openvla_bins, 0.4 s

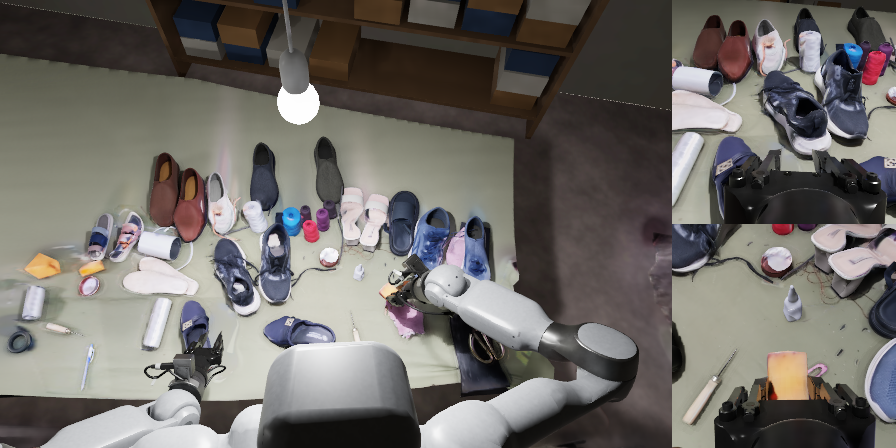R 163 204 1374, -32 21 92, 72 -58 38, 41. L -326 293 1259, 3 -36 93, 100 1 -3, 33. Camera 1446, -2 -45 -89

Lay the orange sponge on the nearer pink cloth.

172 166 139 118 111 99 0 128 128 128 128 128 128 98
